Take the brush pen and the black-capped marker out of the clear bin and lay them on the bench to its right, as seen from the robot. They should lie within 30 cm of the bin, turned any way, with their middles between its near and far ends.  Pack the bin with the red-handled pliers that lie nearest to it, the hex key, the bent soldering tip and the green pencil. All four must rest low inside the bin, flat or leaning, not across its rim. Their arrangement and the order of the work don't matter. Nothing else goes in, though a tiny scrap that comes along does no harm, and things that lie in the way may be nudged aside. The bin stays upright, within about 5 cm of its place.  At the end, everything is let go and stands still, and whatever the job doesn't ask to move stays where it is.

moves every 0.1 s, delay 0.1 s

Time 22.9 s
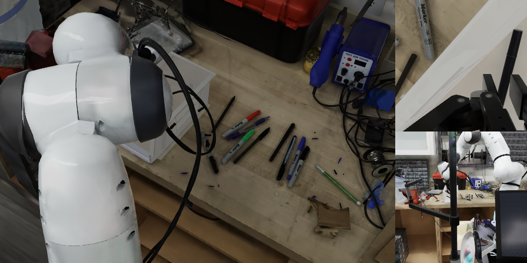C551 R477750459539592502408539490019e463620362

R500522506
R500518508502499501500
R501516509503499501500
R501515509503499501500
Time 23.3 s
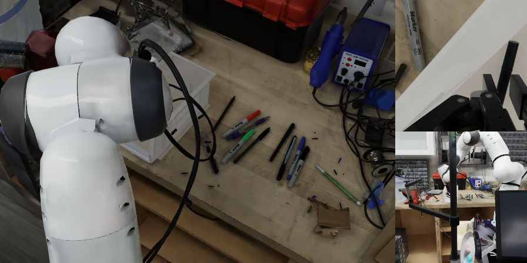C551 R477756458539592501409539489019e463622364

R501514509503499502500
R500514509503500502500
R500512509503500502500
R500511509503500502500
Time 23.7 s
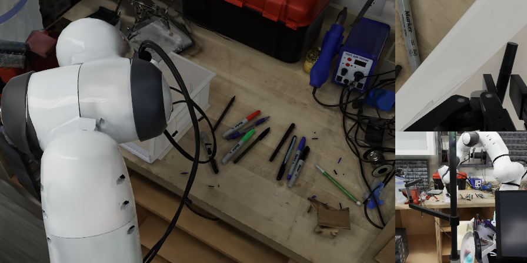C551 R477758458539592501409539489019e463624365

R501510509503500502500
R501509508503499501500
R501509508503502501500
R501509508503504501500
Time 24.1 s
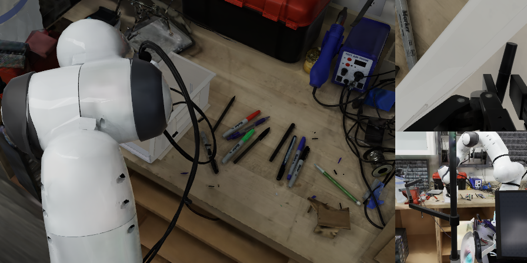C551 R477759458539592501409539489019e463624366

R501508508503507502500
R501508508503508502500
R500508506502506502500
R500507505501504502500
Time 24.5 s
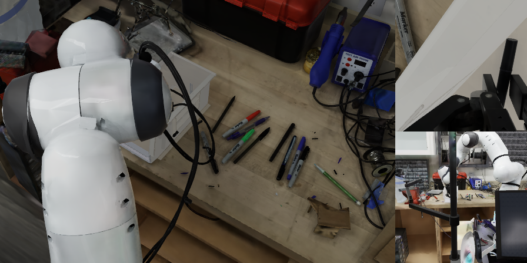C551 R477759460540592501408540495019e463625367

R499507503500503502500
R499506503500503502500
R499506502500503502500
R500505502
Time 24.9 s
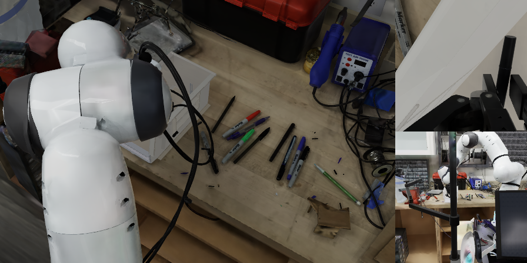C551 R477760460539592501408539497019e463626367

R500504501
R500503501
R500503500
R500502500
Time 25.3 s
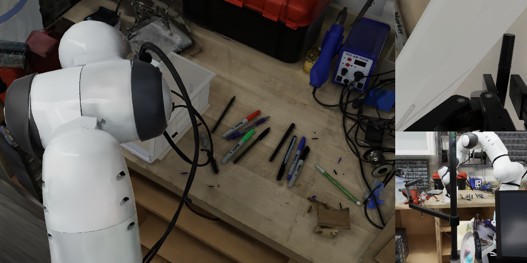C551 R477760461538592500408538499019e463626367

R500502500
R500502500
R500502500
R500502500
R500502500
R500502500
R500502500
R500502500500499500481
R500502500500499500481
R500502500500499500484
